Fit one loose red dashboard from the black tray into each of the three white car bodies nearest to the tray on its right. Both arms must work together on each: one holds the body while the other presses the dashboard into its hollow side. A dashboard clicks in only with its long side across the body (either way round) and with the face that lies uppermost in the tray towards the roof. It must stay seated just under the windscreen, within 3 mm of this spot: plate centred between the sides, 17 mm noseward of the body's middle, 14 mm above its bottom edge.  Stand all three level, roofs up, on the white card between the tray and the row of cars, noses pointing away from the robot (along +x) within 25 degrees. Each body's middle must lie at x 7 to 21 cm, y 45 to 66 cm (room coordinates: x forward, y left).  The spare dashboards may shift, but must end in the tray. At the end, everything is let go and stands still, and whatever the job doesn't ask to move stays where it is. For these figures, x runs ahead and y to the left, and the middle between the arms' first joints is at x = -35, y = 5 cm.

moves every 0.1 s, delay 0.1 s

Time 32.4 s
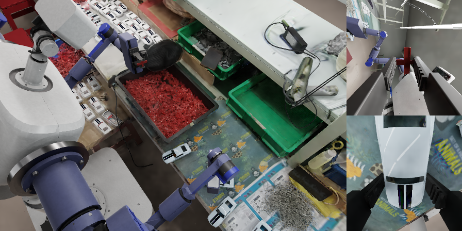C559 R544753320514599499486501401051e481722266 L471670409549467420489406533024e375720411

R500487501
R500487501
R501487500
R501493500
hold
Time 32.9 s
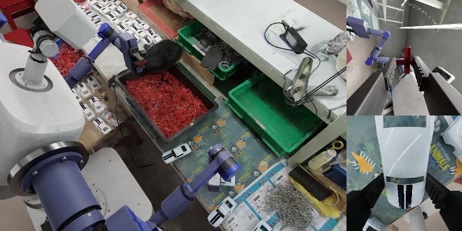C559 R544747321514599499486501401051e484721268 L471670409549467420489406533024e375720411

hold
hold
R500499504501497500490e501500501
R499496518504491499490e503499502
R497492536508483498490e505498504
R494486553512474497490e507496507
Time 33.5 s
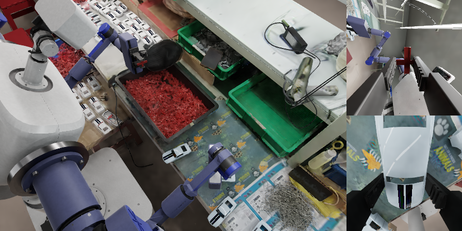C559 R544745326515599504496505400051e485721269 L471670409549467420489406533024e375720411

R489479567515468496490e510495509
R480471577518463494490e511494510
R471463583521459492490e512494510
R460455584523458491490e513493511
R450446582526458490490e513492512
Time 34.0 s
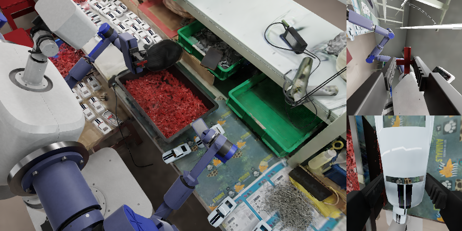C559 R534731364509589544560531426051e490718273 L471670409549467420489406533024e375720411

R442439575527458489490e513491512
R436436564528460489490e514491512
R433434552528464490490e514491511
R434434540527468491490e513491510
R438437528526472492490e512491509
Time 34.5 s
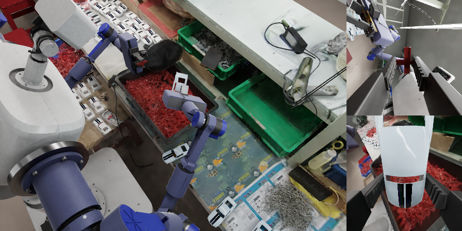C559 R501698398477557579595532504051e497714279 L471670409549467420489406533024e375720411

R444443518524477494490e511492507
R452451511521481496490e509493507
R463460506517485497490e507494506
R474470503512490498490e506495505
R485483501507495499490e504497503
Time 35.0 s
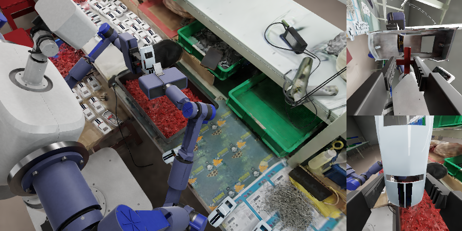C559 R477672406452529583587512547051e502710282 L471670409549467420489406533024e375720411

R494494500e501499501
hold
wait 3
L502499498
L503498496
L504497496
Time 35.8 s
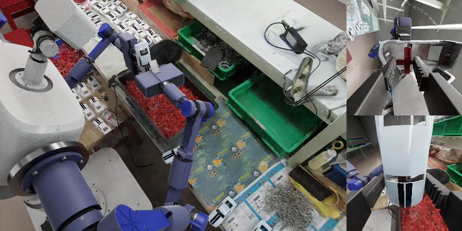C559 R474669406449526582586509550051e503710283 L472670409549467420490406533024e375720411

L503498497
L502498497
L502499497
L503499497
L503498497
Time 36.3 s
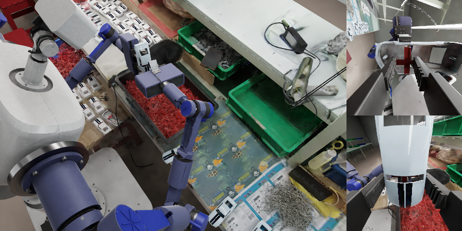C559 R474669406449526582586509550051e503710283 L473669407549467420490406533024e376720410

L502498497
L501499498
L501499498
L502499497
L502499496
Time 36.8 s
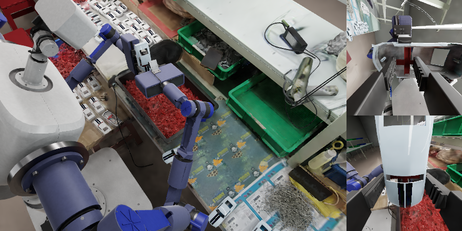C559 R474669406449526582586509550051e503710283 L474668406549467420490406533024e377719409

L502499497
L502498497
L502498497
L502499498
L501499498
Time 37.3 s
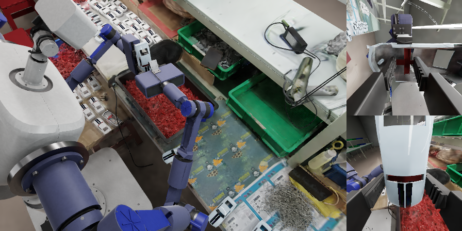C559 R474669406449526582586509550051e503710283 L475668405549467420489406533024e378719409

hold
hold
hold
hold
L500500500500501500514
L500500500500501500507
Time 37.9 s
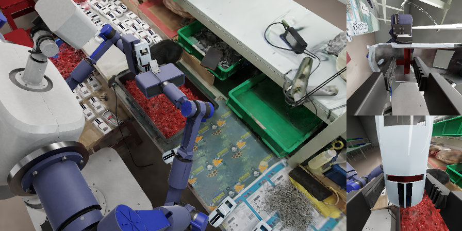C559 R474669406450526582586509550051e503709283 L475667404549466420489406533027e378719409

R502499498499500500490 L498502503
R503497495498500499490 L496504507
R504496493494499497490 L494505509
R505496492491499495490 L494505509
R506495492490499493490 L497503505511492482500
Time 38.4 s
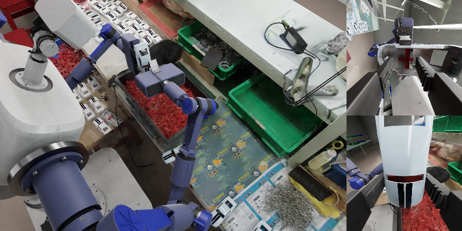C559 R475668404449532580586510551051e507706285 L474669407549467419490406533032e377719410

R506496492488499492490 L499501502523484464500
R505496494487499491490 L500500500525483460512
R504496495487499491490 L500499499525484460512
R503497496487498492490 L500499500525483459523
R503497496487498492490 L500500500525483459518
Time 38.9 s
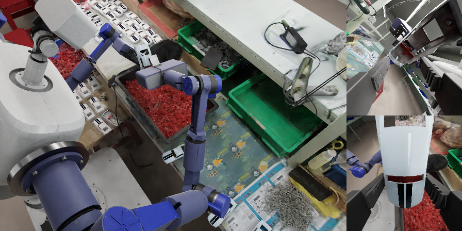C559 R477666400454557568586510550051e519692295 L473669408549467419429431485048e379719408

R502497497488499492490 L500500500525483460521
R502498498488499492490 L500499500525483460513
R501498499487499492490 L500497500520492481506
R500498500487499492490 L500496500515500503500
R499498500487498491490 L500496502515501509500e503498533
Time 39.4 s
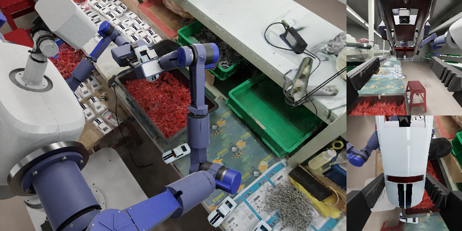C559 R478666399462577551586510549051e524675307 L473669408550474417413492451073e381717409

R500498500487498492490 L500496502515501509500e504496534
R500498500487499492490 L500496502515501508500
R500498500488499493490 L500495502514501507500
R499498500493499495490 L500497502510500505500
R499499500493499495490 L500498501509500504500
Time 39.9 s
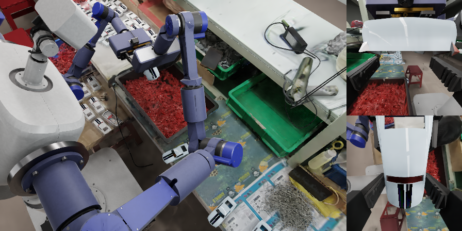C559 R478666399472591531586509550051e523659318 L473667408550503413414492450073e385715424

R500499500491499495490e499474510 L500498501509501505500
R500498500492499495490e500472509 L500496501510501505500
R501498500493499495490 L500496502510501506500
R500499500493500496490 L500497502510501506500
R499498500493500496490 L500497502510500505500
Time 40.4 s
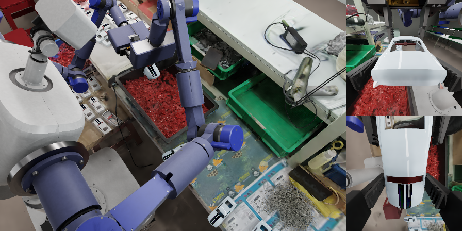C559 R478665399480596517586509549051e521648323 L473666409547523415414491450073e390710433

R500499500496500497490e501480502 L500498501506500503500
R500499500497499498490e504480500 L500497501506501503500
R501499500495499497490 L500497501509501505500
R500498500494500497490 L500496502510500505500
R499498500497500498490 L500498501506500503500
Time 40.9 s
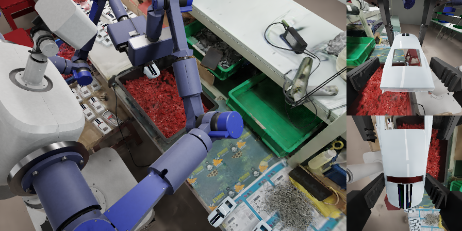C559 R478665399485599508587509549051e520639326 L473664409544539419414491449073e395704441

R500499500498500498490e501485500 L500498501506501503500
R500499500497500498490e500481501 L499498501509501505500
R501498501 L500497501507500504500
hold
hold
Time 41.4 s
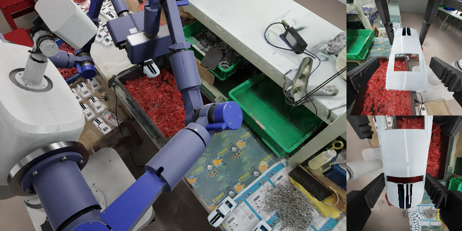C559 R479664399488599504587509549051e519634327 L473663410540551424414492449073e399698446

hold
hold
R501499500 L500500500500500500490
R502498500 L500500500500500500490
R502498500 L500500500500500500495
Re503490497 L500500500500500500475
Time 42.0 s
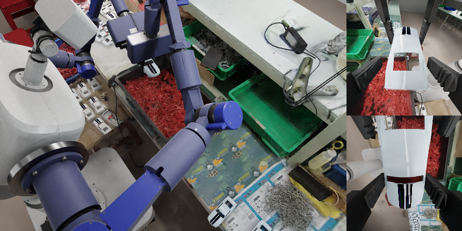C559 R479664399488599504587509549051e519633327 L473663410540551424414492449065e399698446

Re504488497 L500500500500500500475
L500500500500500500486
L500499500500500500490
L500500501500500500490
L500500500500500500490
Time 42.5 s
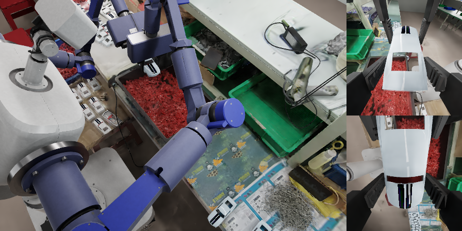C559 R479664399488599504587509549051e520630326 L473663410540551424414492449051e399698446

R500500500500499500532
R500500500500499500532
R500500500500500500521
R500500500500501500505
hold
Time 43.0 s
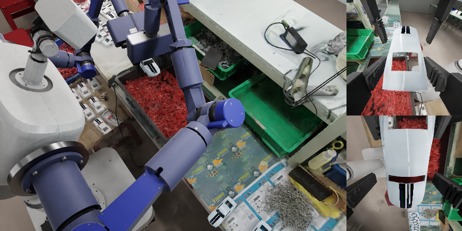C559 R479664399488599504586509550082e520630326 L473663410540551424414492449051e399698446

hold
R507488491e505494496
R519466474e516486487
R522462470e518484484
R512480485e509491492
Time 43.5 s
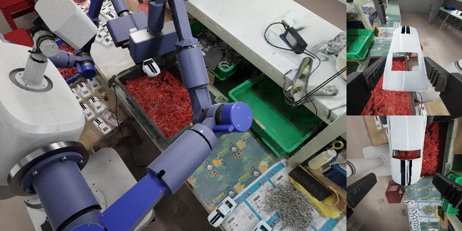C559 R483656392488599503586509550082e524628323 L473663410540551424414492449051e399698446

R503496497
hold
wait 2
L501501502e499501499
L503505506500496501490e496505498
L507511512499490501490e491509495
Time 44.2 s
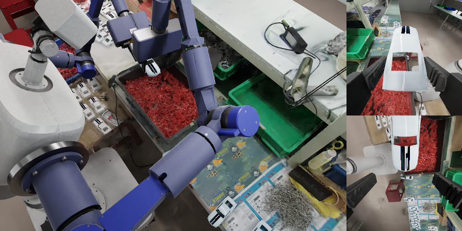C559 R485652390488599504586509549082e526626321 L473664411541551424415491448051e399699446

L509517518499486502490e487514492
L510521524499482503490e484516491
L510524531499479503490e480518489
L507528537499476504490e477520487
L503531544500473504490e474521485
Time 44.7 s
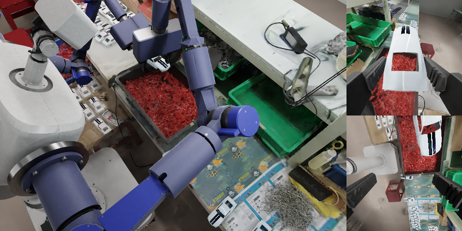C559 R485652390488599504587509549082e526626321 L478674423560553440436487424051e391706441

L497531549500472504490e472521483
L490532554500470504490e469521481
L483531558501469503490e467520480
L475529559502469503490e466518479
L467527560502470503490e466516479
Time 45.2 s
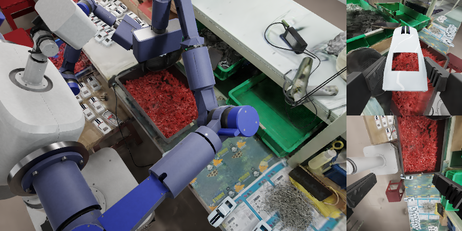C559 R485652390488599504587509549082e526626321 L474689451579557480486485402051e376717432

L461523558503471502490e466514479
L455519554504472502490e466512479
L451515549505474502490e468510480
L451510544505477502490e470507482
L452507538505479501490e473505484
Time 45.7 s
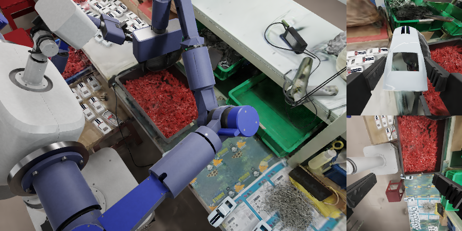C559 R485652390488599504587509549082e526626321 L452699480576560526537493407051e359723422

L456504531505482501490e476504485
L463502523504486501490e482502488
L473500516503490501490e488501492
L484500509502494501490e493501496
L494500504e497500499
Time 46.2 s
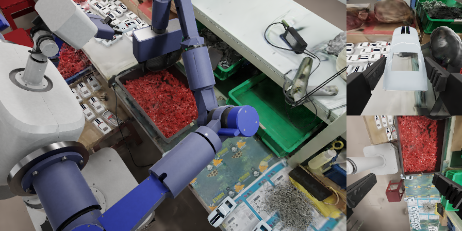C559 R485652390488599504587509549082e526626321 L433700494565558549560500420051e349725416

hold
hold
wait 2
L502504501500501499490e500500496
L506515505500502499490e503501484
L509532509500503499490e507500469
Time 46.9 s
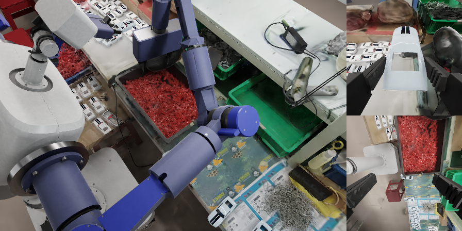C559 R485652390488599504587509549082e526626321 L433701495565557550561500421051e349725413

L510548511500502498490e509498456
L507563508e509495447
L501573501e510491443
L496578494e510488444
L492574488499498500490e508486450
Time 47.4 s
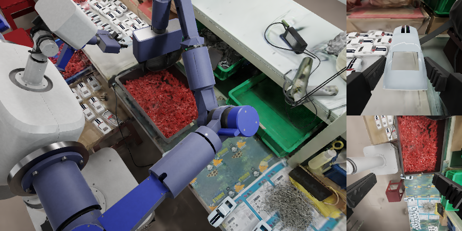C559 R485652390488599504587509549082e526626321 L436731499568556549558500419051e353723390

L491560485499497501490e506487461
L493538487e504491476
L497515494e501496490
L500503499
hold
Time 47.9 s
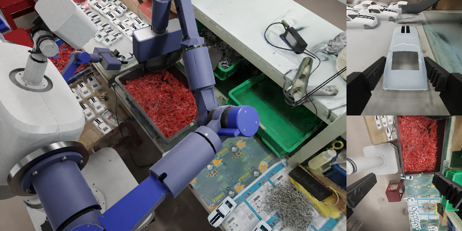C559 R485652390488599504587509549082e526626321 L432752494566557550560500420051e355718376

hold
hold
R500499500500499500471 L500500500500500500514
R500499500500499500471 L500499499500500500514
R500500500500500500483 L500499500500500500508
R499500500500500500495e502492497 Le493502503
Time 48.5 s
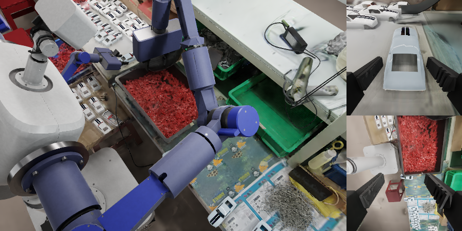C559 R485652390488599504586509550057e526626321 L432752494566557550560500420064e355718376

Re502492497 Le493502502
hold
hold
hold
hold
